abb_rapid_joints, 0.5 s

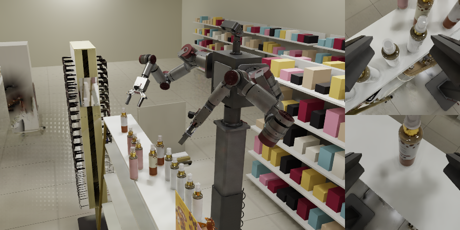R joints 128 -48 -76 -103 61 105 -12, 479 -343 159, 52 40 -75, 63 -78 2, 82. L joints 30 20 -59 -118 -84 86 -23, 432 416 240, 46 -33 -83, -58 -81 0, 59. Camera 942 1675 848, -32 -88 -34, -94 34 0
T_ROB_R: MoveAbsJ [127.6,-48.1,-75.9,-103.2,61.1,105.3,-12.3], vmax, fine, tool0;
T_ROB_R: g_MoveTo 82.3;
T_ROB_L: MoveAbsJ [29.7,20.2,-58.8,-117.6,-83.9,86.2,-23.1], vmax, fine, tool0;
T_ROB_L: g_MoveTo 59.2;

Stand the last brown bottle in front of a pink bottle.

T_ROB_R: MoveAbsJ [124.6,-53.2,-72.9,-99.5,56.6,99.6,-17.8], vmax, fine, tool0;
T_ROB_L: g_MoveTo 60.1;
